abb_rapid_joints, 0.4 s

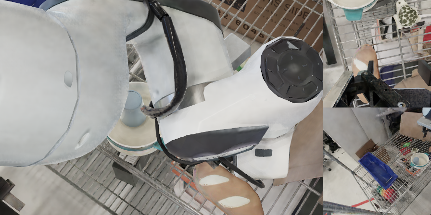R joints -1 38 -14 -107 30 144 60, 637 -141 107, 10 14 -98, 99 -13 9, 72. Camera 323 -244 912, 32 26 -91, 62 -78 0
MoveAbsJ [-0.8,37.9,-14.4,-106.7,30.4,143.5,60.4], vmax, fine, tool0;
g_MoveTo 72.0;

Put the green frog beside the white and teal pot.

MoveAbsJ [2.0,48.3,-15.2,-92.1,29.4,141.8,70.1], vmax, fine, tool0;
